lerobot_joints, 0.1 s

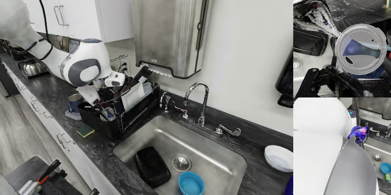R joints 9 -6 -10 -149 4 151 10, 471 -3 320, 14 5 -99, 28 96 9, 84. Camera 71 -458 740, 73 46 -51, 52 -85 -3
{"j1.pos": 8.8, "j2.pos": -6.0, "j3.pos": -10.1, "j4.pos": -149.2, "j5.pos": 4.4, "j6.pos": 151.3, "j7.pos": 10.3, "grip.pos": 96}

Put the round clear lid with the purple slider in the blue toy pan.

{"j1.pos": 8.0, "j2.pos": -8.8, "j3.pos": -9.5, "j4.pos": -147.2, "j5.pos": 2.6, "j6.pos": 146.2, "j7.pos": 11.9, "grip.pos": 51}
